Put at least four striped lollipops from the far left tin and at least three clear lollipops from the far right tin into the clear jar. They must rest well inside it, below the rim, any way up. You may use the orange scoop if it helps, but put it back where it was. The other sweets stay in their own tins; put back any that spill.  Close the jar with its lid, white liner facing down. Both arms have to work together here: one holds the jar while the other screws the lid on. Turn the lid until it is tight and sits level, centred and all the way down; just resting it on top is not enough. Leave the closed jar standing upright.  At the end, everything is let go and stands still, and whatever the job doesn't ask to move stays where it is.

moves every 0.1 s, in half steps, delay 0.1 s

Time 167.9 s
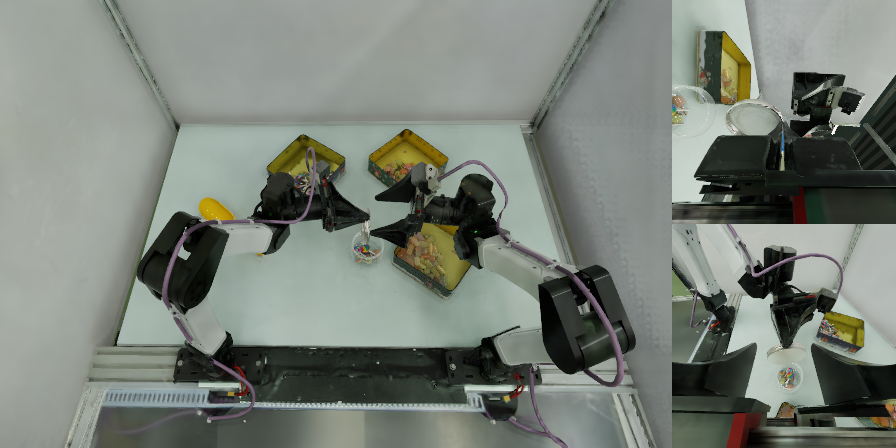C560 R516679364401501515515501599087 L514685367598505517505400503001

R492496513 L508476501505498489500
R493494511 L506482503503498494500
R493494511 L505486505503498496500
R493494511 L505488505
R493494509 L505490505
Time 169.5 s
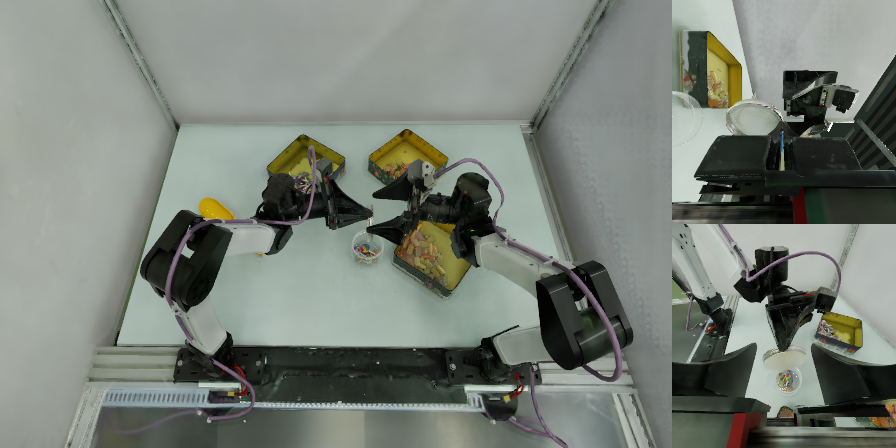C560 R515678365401501517517502599087 L515682367599501517501400501001

R500502500500494500500
R500504502500488500500
R500506502500480500500
R502508502500474500500
R504510498502476500500
R506512497502478500500
R507518493502484500500
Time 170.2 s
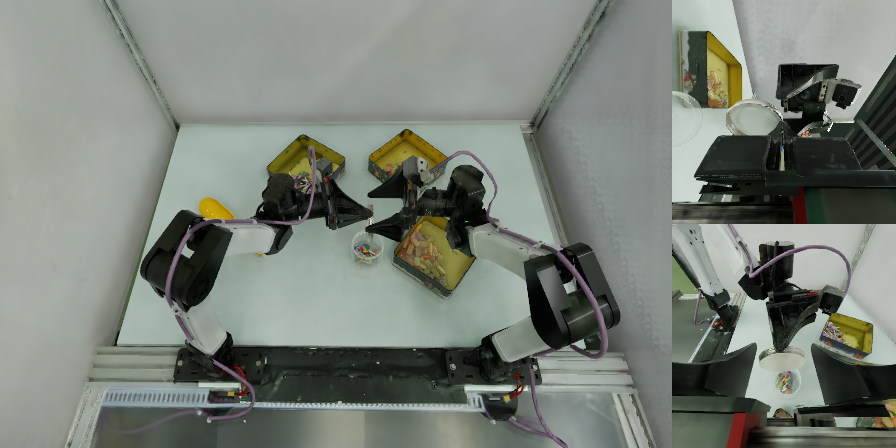C560 R513680367400501506506503600087 L515682367599501517501400501001

R507520493504490501500
R507520495504494501500
R509516495
R509522495
R511528493
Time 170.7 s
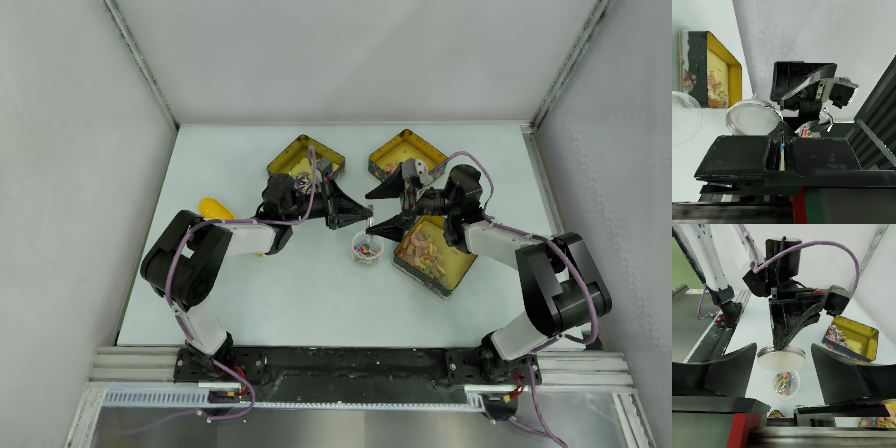C560 R513682367400500501501500600087 L515682367599501517501400501001

R511536493494500499500
R513540490494500497500
R513536490492502497500
R513530490494500497500
R513526492494502497500
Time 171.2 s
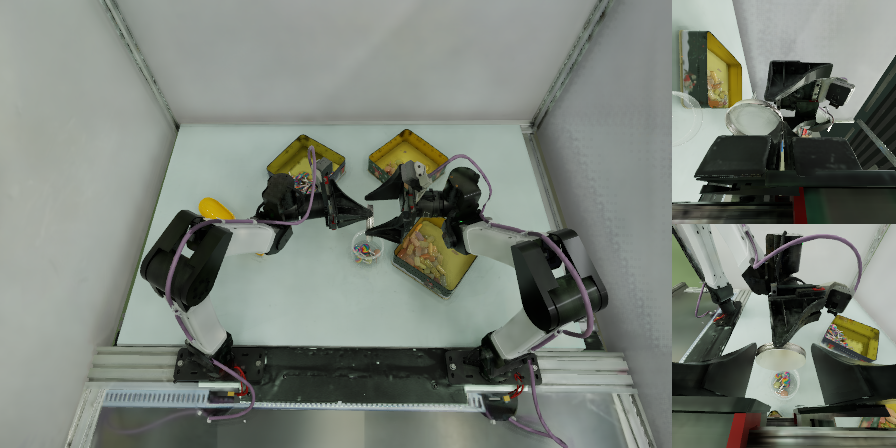C560 R512683367400500500500499600087 L515682367599501517501400501001

R513524492494502497500
R513524492494502497500
R513524492494502497500
R511522493494500499500
R507512495
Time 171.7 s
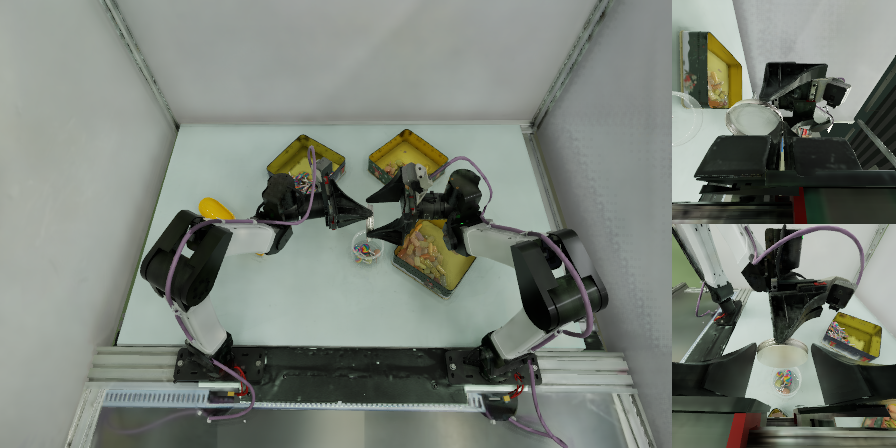C560 R514686366400501501501502600087 L515682367598501517501400501001

R501504496
hold
hold
R498500498500500500479
R500502498500500500479
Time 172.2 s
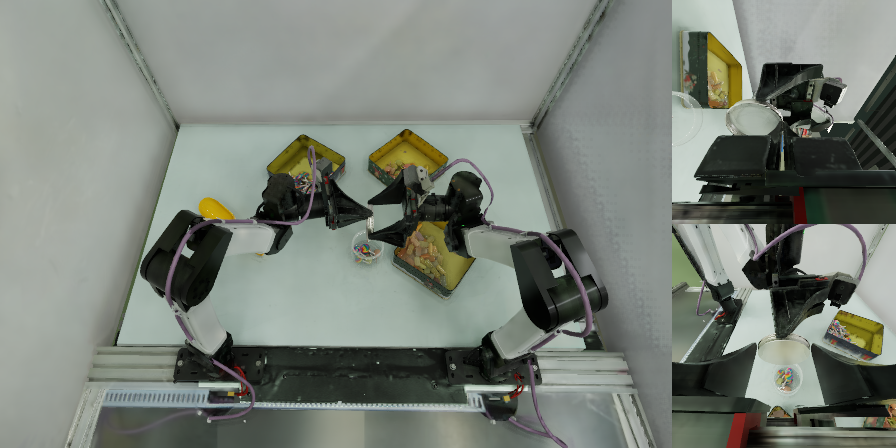C560 R514686366400500501501501600085 L515682367598501517501400501001

R500502498498500500483
R500502500498500500483
R498502498498500498483
R500500500
hold
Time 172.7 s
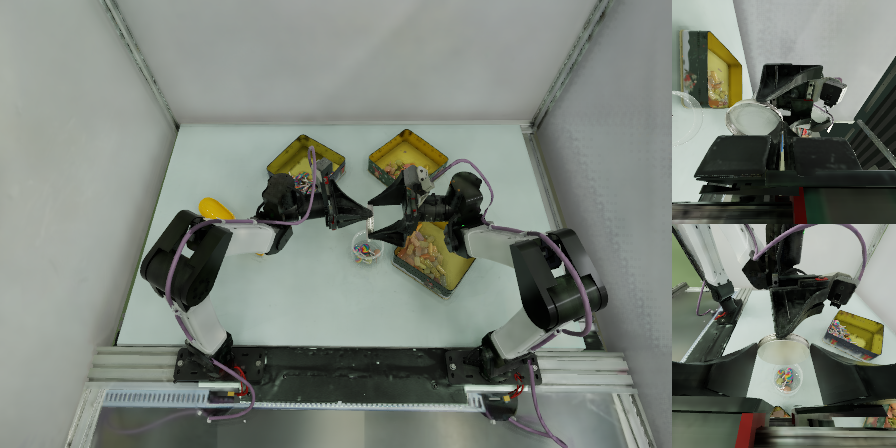C560 R514686366400500501501502600083 L515682367598501517501400501001

hold
hold
hold
hold
L500496500
R498496502 L500494500
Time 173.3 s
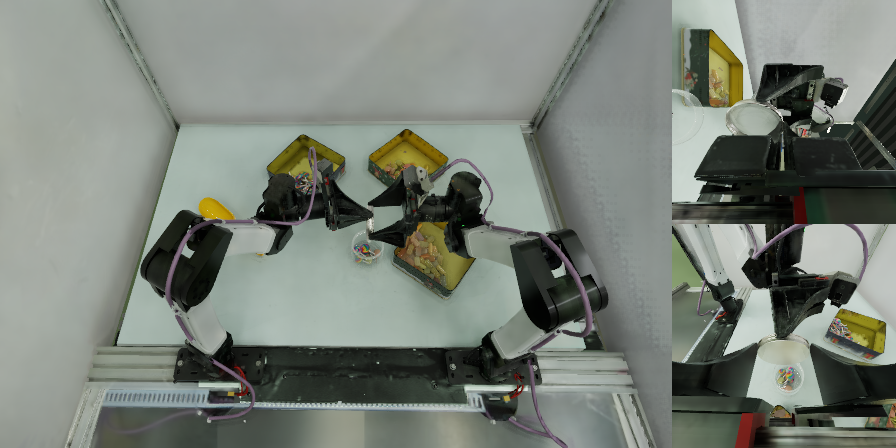C560 R514687366400501501501503600083 L516683367598502517502400502001

R498496502 L500494500
R498496502 L500494500
R500496502 L500494500
R500496502 L500494500502500498540
R498496502 L500494500502500498540
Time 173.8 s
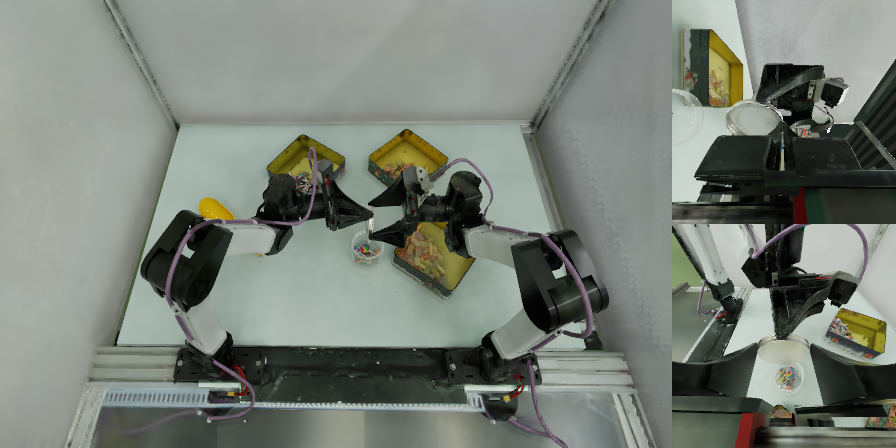C560 R514687366400501501501503600083 L516683367598502517501400502004

R498494502 L500496500502500498540
R499492504506500503490 L500502500500500500540
R500490504506500503490 L500504500498500500540
R499492504506500503490 L500506500496500502533
R498492502 L500506500496500502511
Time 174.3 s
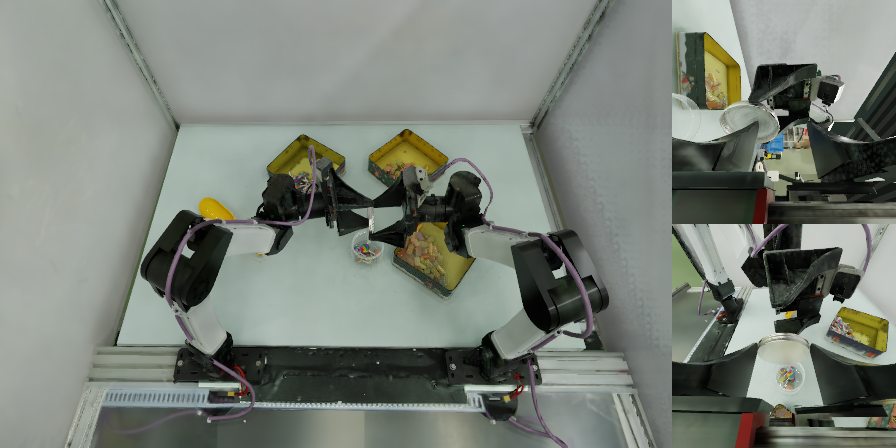C560 R514687365400502501501504600083 L516681367598500517500400499080

R498494502 L500508500496500502505
R500496502 L500508500
L500508500
L500508500
L470508500
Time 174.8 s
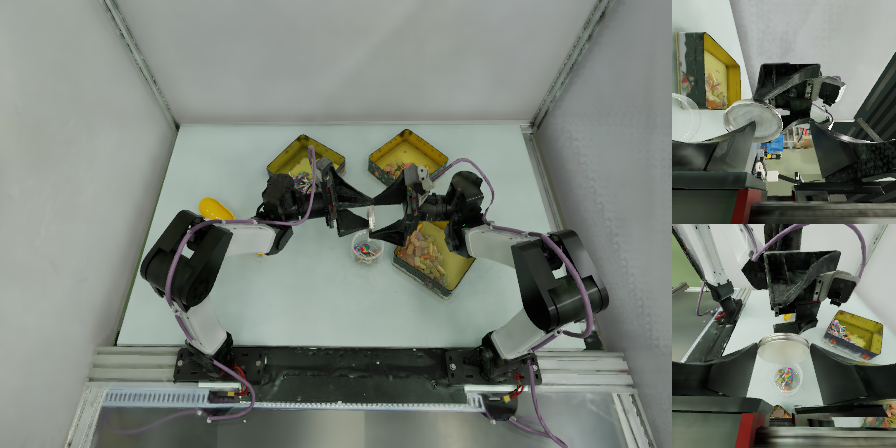C560 R514686366400500501501502600083 L516681367598500517500400500087

R500504500 L439508500500498504500
R500504500 L439506498
R522508511493504495490 L447510495513494510500
R545508525491508493490 L464518484527492519500
R546514527484516482490 L475534479534488530500
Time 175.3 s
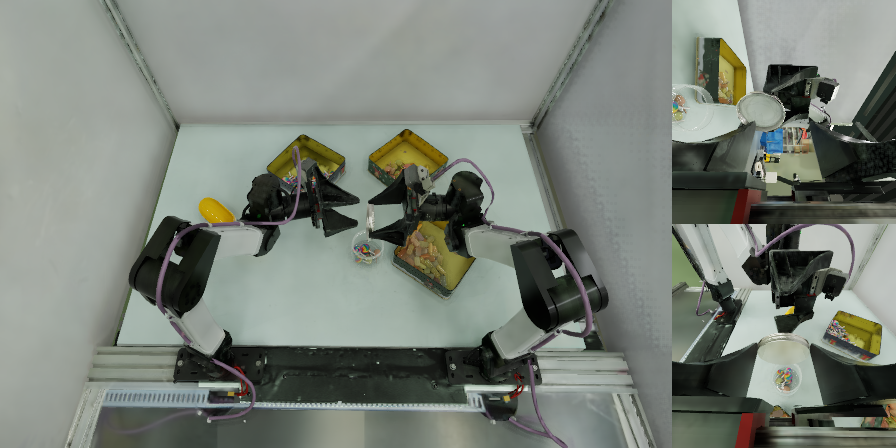C560 R515686367400501502502502600083 L507683368598503521503400500087

R539514525479524474490 L482542484538482533500
R517516510476526469490 L489550493541478537500
R510520503473530465490 L494560497539476539500
R506534501469534462490 L497564494537478542500
R506542501465536460490 L498560496539476541500
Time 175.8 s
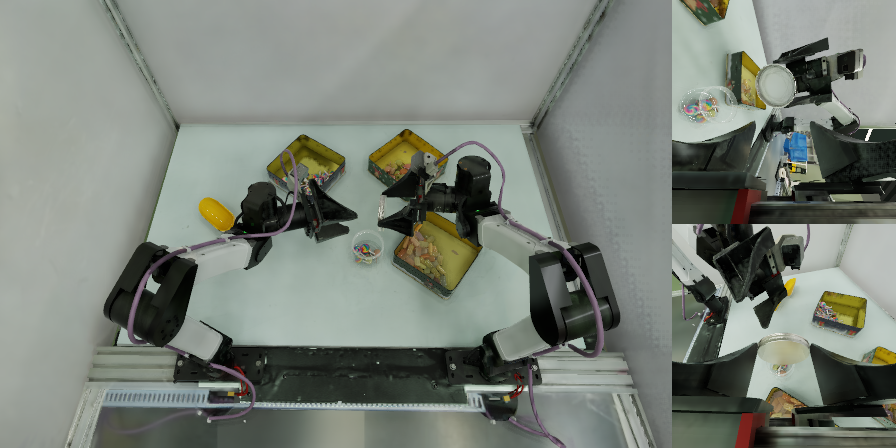C560 R521687373403516518520513597083 L505688363593515534523405480087

R508540501467536460490 L494556499541474541500
R510534501469536460490 L492554501541474541500
R510528503471538459490 L492552503541472541500
R510524501471538459490 L491548507541472539500
R512522500471538459490 L489548507543472539500
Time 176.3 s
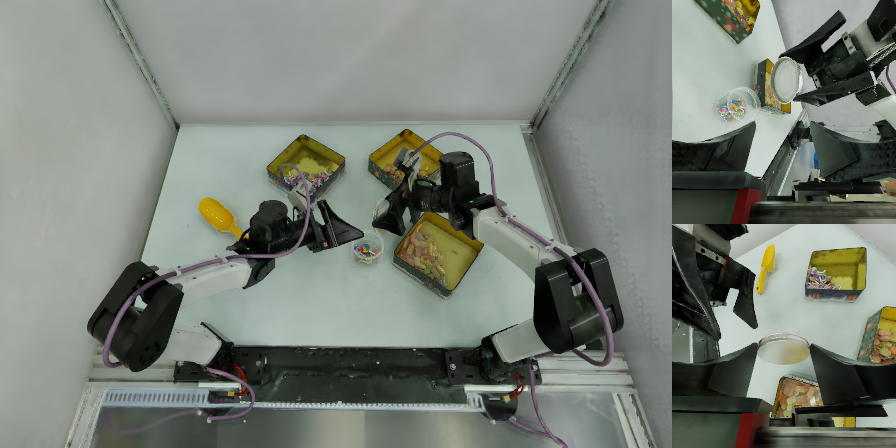C560 R520693375415541532543522587083 L505696359583526549546419465087

R514524500469540460490 L487544510543472539500
R516528500467540460490 L487540510543470539500
R516536500465540460490 L487532512545470537500
R518542498463542460490 L488528514547470536500
R520540496463542460490 L486524518549470534500
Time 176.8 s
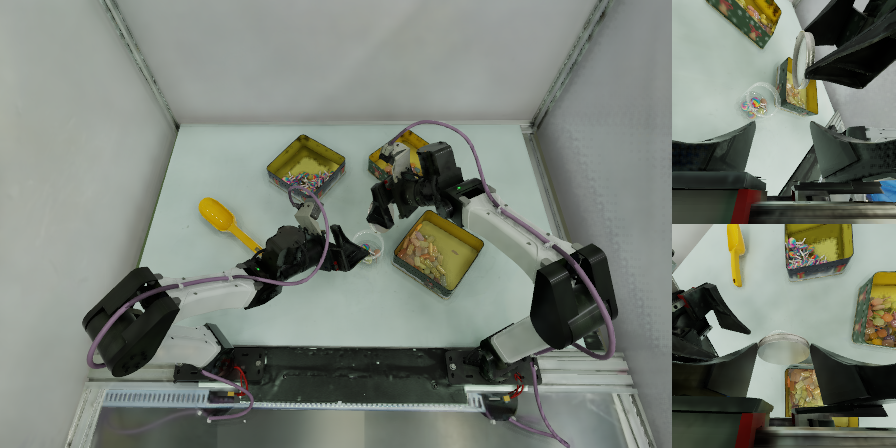C560 R520694378431561540563523574083 L505705356572533562566438457087

R520534496465542460490 L488524520551468534500
R520530496465540460490 L490528519549468534500
R519530494464540458490 L492532519549468534500
R521530489464540458490 L495526521548468532500
R522530485464540458490 L499528522548468530500
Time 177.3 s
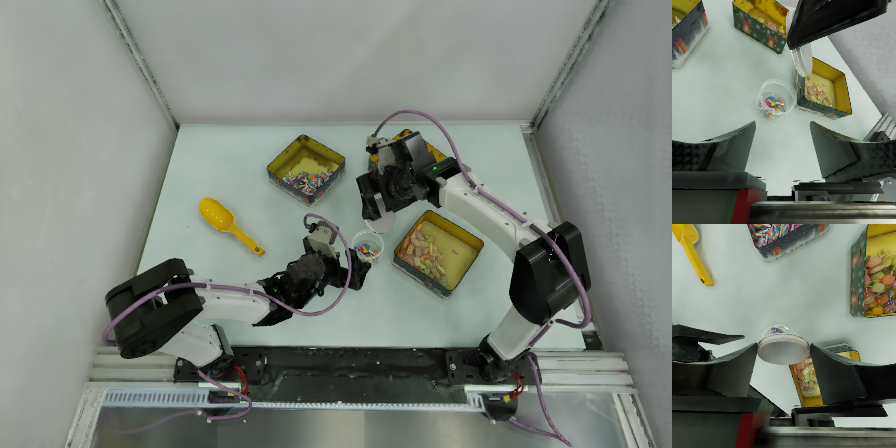C560 R520698381457581539584519552083 L506715354555530578583470453087

R526530483464540458490 L503530522548468528500
R528526482467538460490 L509526525545470521500
R528522480471532463490 L515512526540474513500
R527518476474528467490 L524492529534478502500
R527512472478520472490 L526476527528482495500
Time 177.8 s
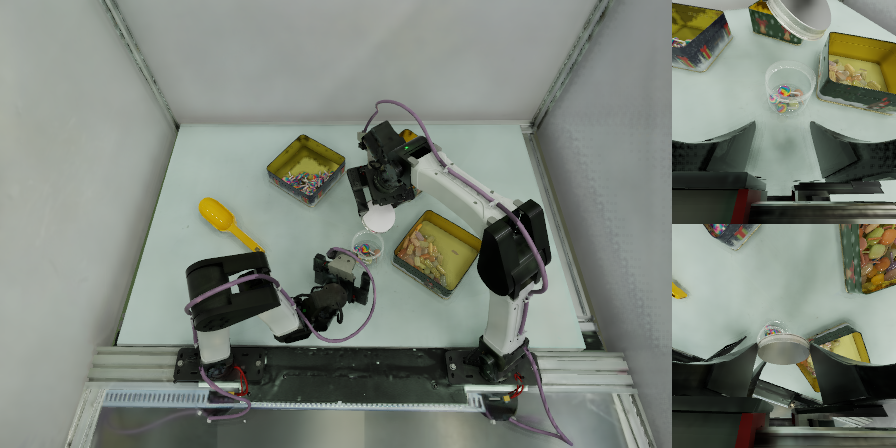C560 R520702383478592532594511533083 L506727355541525588591497459087

R523508473483516478490 L523478521524486495500
R521506475488510481490 L518488516518488498500
R519504477488508483490 L518496512516490500500
R516502480490506485490 L517502510512492500500
R514504482490506485490 L517504510512494500500
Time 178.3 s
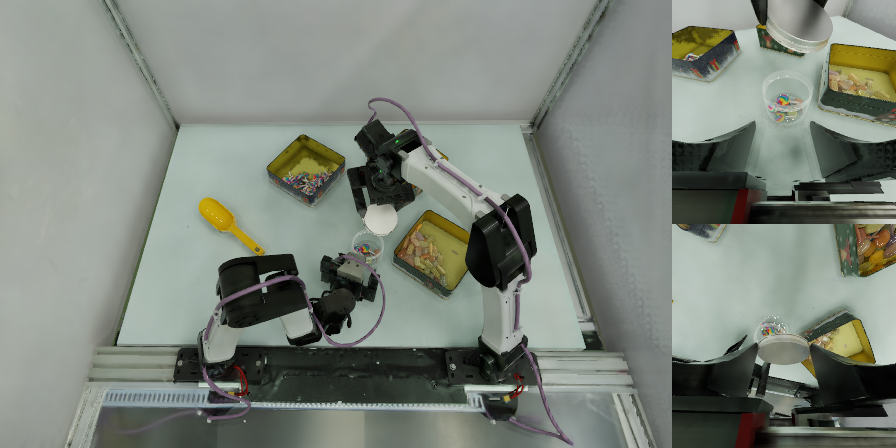C560 R521703382488596527597505524083 L509727357535515593593503464087

R514504480490506485490 L517504510512494500500
R512504480492504487490 L515502508510494499500
R512502480493502489490 L513498504508496499500
R514500480493500489490 L511492505506496497500
R512500482495500491490 L509492505505496495500
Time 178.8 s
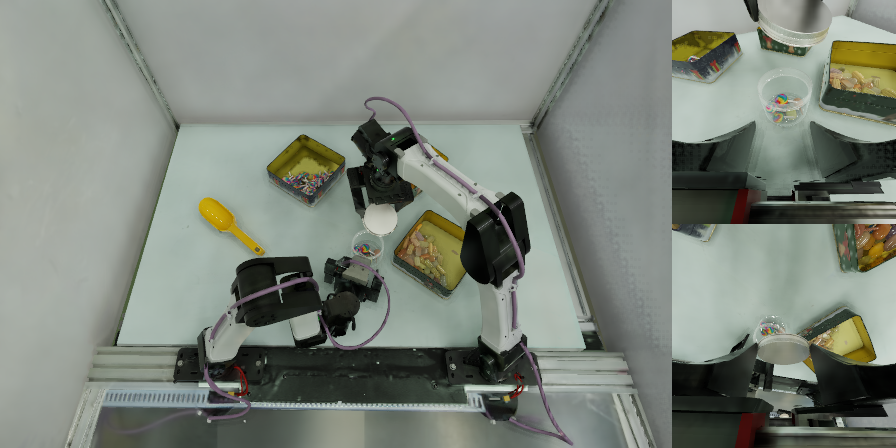C560 R521704382492596525598503521083 L510729358533513594594506466087

R512500482495500491490 L509494505503498496500
R510502485495500493490 L508494503
R508502487497500494490 L508496503
R505500493 L504498501
hold
